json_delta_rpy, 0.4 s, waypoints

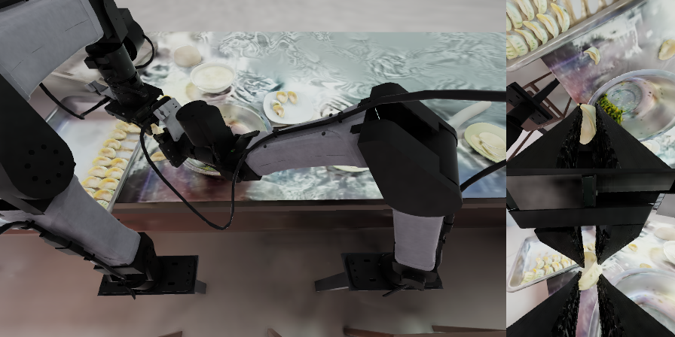R 283 261 162, 49 82 -28, 85 -53 -5, 23. L 300 287 169, -1 0 -100, 88 -48 -1, 19. Camera -59 51 541, 54 -2 -84, -2 -100 1

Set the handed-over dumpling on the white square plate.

{"right": {"position": {"x": -9.9, "y": -25.9, "z": 7.7}, "rotation": {"roll": -0.1, "pitch": 0.0, "yaw": -0.4}, "grip": 0.23}, "left": {"position": {"x": 7.8, "y": 15.5, "z": -0.9}, "rotation": {"roll": 0.0, "pitch": 0.0, "yaw": -0.1}, "grip": 0.36}}
